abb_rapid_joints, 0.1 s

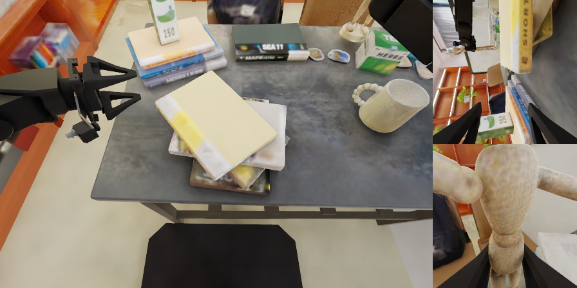R joints -64 35 58 -72 -52 -57 22, 803 -386 212, 87 -47 -13, -47 -88 0, 36. L joints 37 -70 -61 110 -29 4 27, 495 196 103, 40 -89 -21, -8 19 -98, 56. Torso joints 140. Base. Camera 216 26 387, 47 0 -88, 1 -100 0
T_ROB_R: MoveAbsJ [-64.1,34.6,58.1,-71.6,-52.5,-56.6,21.8], vmax, fine, tool0;
T_ROB_R: g_MoveTo 35.7;
T_ROB_L: MoveAbsJ [37.1,-69.8,-61.2,109.8,-28.9,3.8,26.6], vmax, fine, tool0;
T_ROB_L: g_MoveTo 56.0;
Set_torso [140.0];
Set_base [0.0,0.0,0.0];

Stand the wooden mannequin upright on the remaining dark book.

T_ROB_R: MoveAbsJ [-66.6,34.6,58.1,-71.6,-53.4,-51.2,22.0], vmax, fine, tool0;
T_ROB_R: g_MoveTo 0.0;
T_ROB_L: g_MoveTo 55.4;
